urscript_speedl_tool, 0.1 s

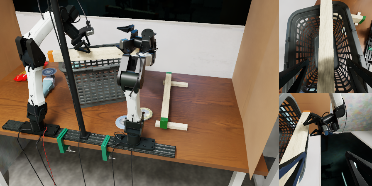R -102 427 1131, -92 -10 39, 9 -100 -4, 94. L -278 505 1185, 57 81 16, 14 10 -98, 85. Camera 853, 0 56 83, 100 -1 0

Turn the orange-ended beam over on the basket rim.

speedl(in_tool([0.000, 0.000, 0.000, 0.00, 0.00, 0.00]), a=5) # right
rq_move(8) # right
speedl(in_tool([-0.010, 0.001, 0.116, -0.07, -0.03, -0.05]), a=5) # left
rq_move(34) # left
